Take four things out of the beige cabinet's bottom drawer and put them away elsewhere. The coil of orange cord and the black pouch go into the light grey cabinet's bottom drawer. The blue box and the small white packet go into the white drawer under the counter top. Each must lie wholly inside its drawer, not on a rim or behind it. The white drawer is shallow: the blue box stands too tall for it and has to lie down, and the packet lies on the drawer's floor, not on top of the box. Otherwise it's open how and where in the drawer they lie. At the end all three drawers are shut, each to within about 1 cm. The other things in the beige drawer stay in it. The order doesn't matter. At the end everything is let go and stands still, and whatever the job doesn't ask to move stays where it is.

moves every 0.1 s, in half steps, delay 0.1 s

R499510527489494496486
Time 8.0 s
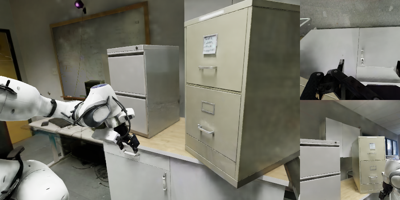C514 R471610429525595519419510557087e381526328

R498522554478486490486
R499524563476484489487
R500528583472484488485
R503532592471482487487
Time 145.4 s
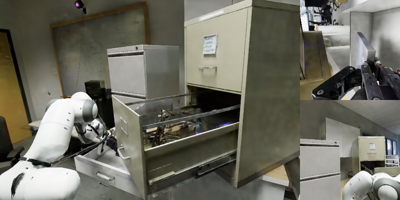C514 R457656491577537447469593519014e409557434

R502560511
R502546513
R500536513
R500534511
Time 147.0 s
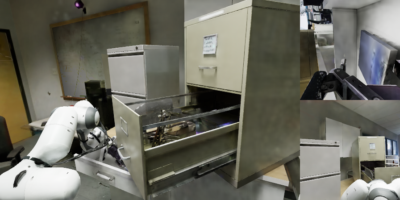C514 R458669493577537449469593520087e408566439

hold
R499500496
R499500496
R500500494
R500500494
R499498496
R499498496
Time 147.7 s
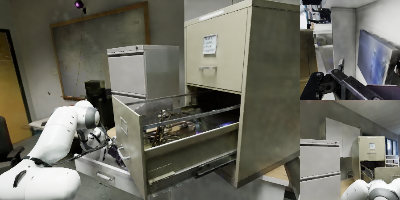C514 R458670493577537449469593520087e408565439

R499504496508502513500
R499512496517502525500
R502516494523502536500
R501514490528502542500
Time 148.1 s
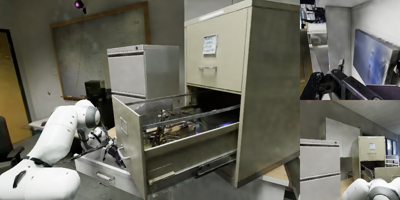C514 R458673494574546451461589525087e411562437

R498512487529502544500
R495512483528500546500
R485508488524500540500
R477504492518498532500
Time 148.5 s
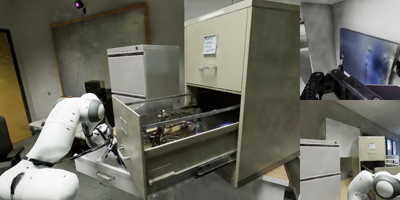C514 R459676494561568459445573539087e418553431

R473500497512496526500
R470500502509496522500
R469502504507496522500
R473502505508496520500
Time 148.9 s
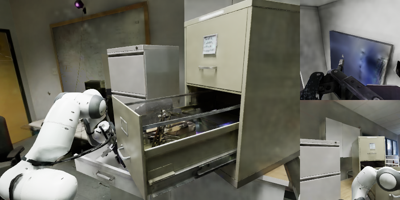C514 R456677494553577465437564545087e422547427

R482500504507496517500
R487498502502496511500
R492494499499496508500
R492494499498496506500
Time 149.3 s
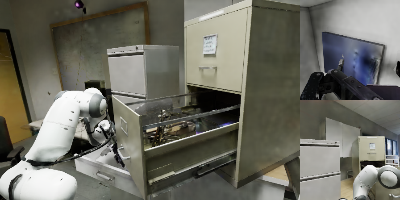C514 R455678495549581468434559547087e423546426

R492496499498494506500
R494496500498494506500
R496496499498496506500
R498496499
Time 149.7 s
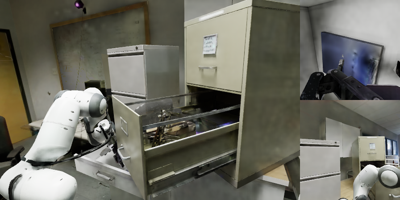C514 R454677495548582468432558546087e423545425

hold
hold
hold
hold
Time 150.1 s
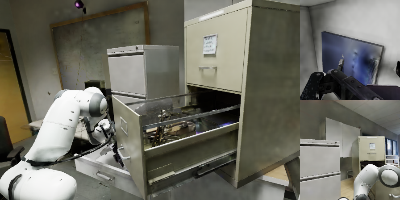C514 R454677495547582468431557545087e424544424

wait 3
R500452500
R500406500
R504360499
R506332494501502496500
R517324487505504498495
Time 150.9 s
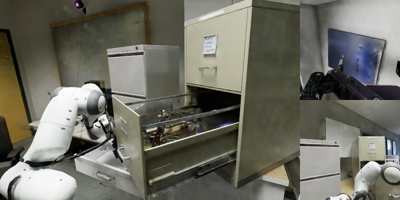C514 R454663497547583470431556546087e422538419

R523328483510506497495
R535336479513510498491
R542342479516510497495
R546346478518512498491
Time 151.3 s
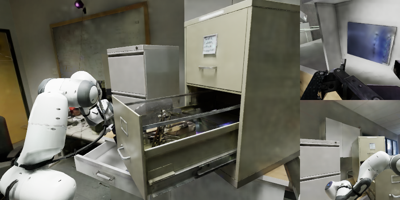C514 R458638497546585475433552553077e420528407

R545346480520512498495
R543346481520512498491
R543346481520512498495
R545348482520512498491
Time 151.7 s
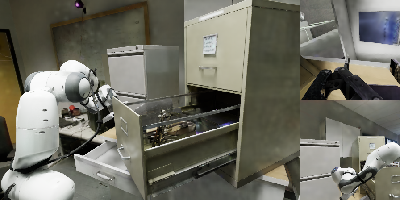C514 R465615497545588484436545563067e417521395

R546348484520514498495
R549348488520514498491
R550346490519514500495
R553348487521514501491
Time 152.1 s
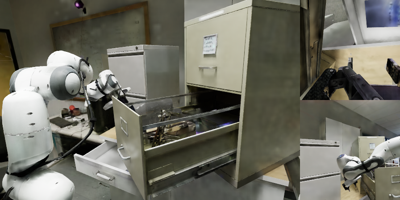C514 R472592495546589492441537572057e414517385

R556350486520514503495
R561354477520516503492
R564358474521518505500
R572366464521518505492
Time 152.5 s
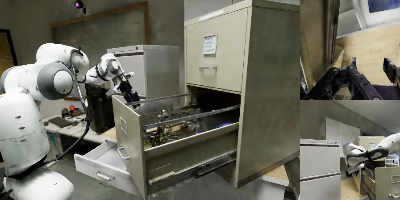C514 R480570493545589501446526580048e413515378

R577372455523518508500
R574398446518518509495
R570424440515516512500
R564444440513516511500
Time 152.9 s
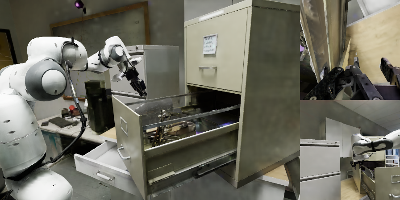C514 R492552485542590509452513587042e412514373

R545466457507512509500
R547478453505510510500
R549488447507510511500
R557492435508512513500
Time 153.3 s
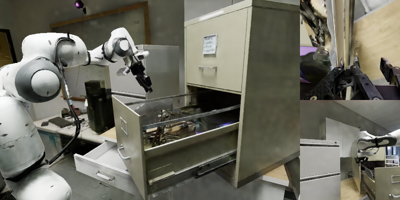C514 R499548477539591512457506590042e412514370

R549494445505510510500
R549500441507510511500
R549506441507510511500
R555510435508510513500
